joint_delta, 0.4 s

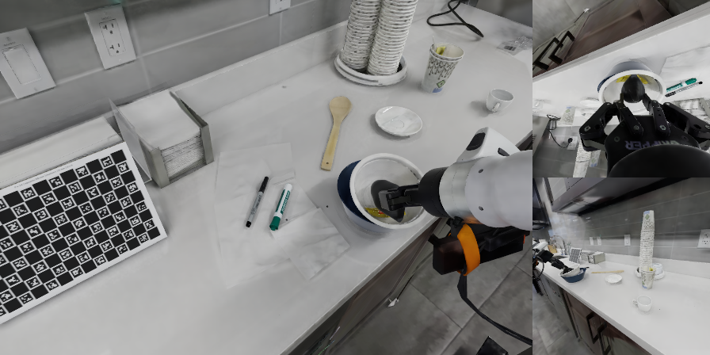R joints -40 -35 75 -164 -16 176 76, 431 159 101, 59 -24 -77, 37 93 0, 46. Camera 262 607 590, 52 -43 -74, -62 -79 2

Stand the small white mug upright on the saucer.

R603495402493508447476522
